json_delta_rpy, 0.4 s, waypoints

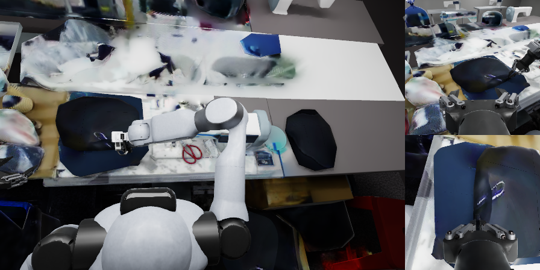R 430 152 39, 20 38 -91, 96 10 25, 9. L 293 441 248, 74 -33 -58, -38 -92 4, 90. Camera 0 -11 1137, 40 -19 -90, -8 -98 18

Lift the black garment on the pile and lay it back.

{"right": {"position": {"x": 10.9, "y": 3.2, "z": 37.8}, "rotation": {"roll": 0.5, "pitch": -0.6, "yaw": 0.0}, "grip": 0.00}}
